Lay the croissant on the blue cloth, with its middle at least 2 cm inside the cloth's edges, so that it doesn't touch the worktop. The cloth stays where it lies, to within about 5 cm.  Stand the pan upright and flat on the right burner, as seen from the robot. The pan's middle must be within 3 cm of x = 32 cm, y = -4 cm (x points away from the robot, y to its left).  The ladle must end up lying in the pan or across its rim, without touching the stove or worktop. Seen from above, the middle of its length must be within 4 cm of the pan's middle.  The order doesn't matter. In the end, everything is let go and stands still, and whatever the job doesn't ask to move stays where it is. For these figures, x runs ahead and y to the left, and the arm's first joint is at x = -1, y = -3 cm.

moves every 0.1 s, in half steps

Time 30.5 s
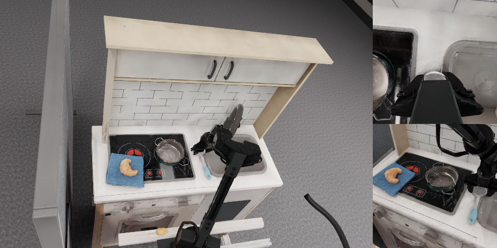C547 R567709406491596527405500469039

R498504496497500500463
R498504496497500500463
R497478495
R494452495
R484440497
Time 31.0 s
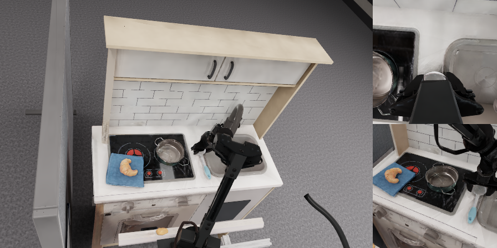C547 R566705405491596525404498471039

R473434499
R481458498
R486478502
R492490501
R494492501
R496494499
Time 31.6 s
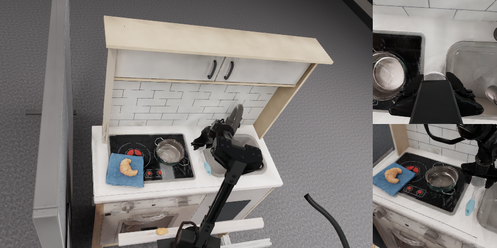C547 R564700404491596526404499471039

R496494499
R496494502
R497496500
hold
hold
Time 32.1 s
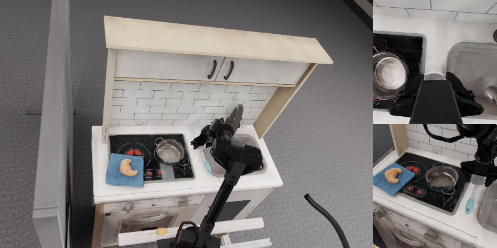C547 R564699404491596526404499471039

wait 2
R483496496494500498490
R465486495490500497490
R434488493478496492490
R411494490466494488490
R405502490463492488490
